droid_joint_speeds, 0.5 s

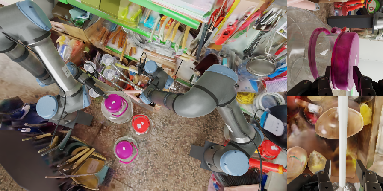R joints -26 -141 -97 -31 80 -19, 439 21 278, 16 -6 -99, 98 -12 17, 42. L joints -53 -126 -152 -59 61 77, 176 286 371, -34 -88 -34, -12 -32 94, 37. Camera -11 -34 1509, 23 7 -97, 28 -96 0

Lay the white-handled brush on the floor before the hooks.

[0.00, -0.12, 0.08, 0.04, 0.00, 0.01, 0.57, 0.27, 0.30, 0.34, -0.59, 0.32, 0.10, 1.00]
